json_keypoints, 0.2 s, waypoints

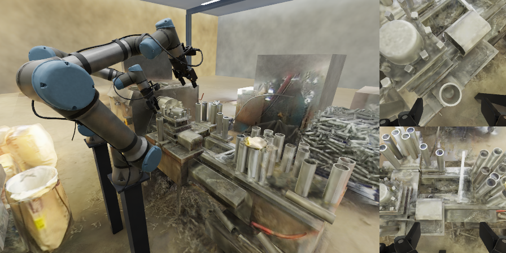R 370 -334 1352, 49 2 -87, 1 -100 -1, 88. L 335 -36 1147, 31 -28 -91, -68 -73 0, 88. Camera -240 -1058 1496, 60 71 -37, 76 -64 0
{"right": {"points": [310.4, -336.6, 1455.9, 369.2, -280.7, 1352.4, 370.4, -388.3, 1350.9]}, "left": {"points": [298.3, -1.6, 1256.0, 298.8, -75.0, 1146.9, 372.1, 3.9, 1147.2]}}

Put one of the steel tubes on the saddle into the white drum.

{"left": {"points": [299.1, -2.2, 1251.2, 299.6, -75.8, 1142.2, 372.9, 3.0, 1142.4]}}
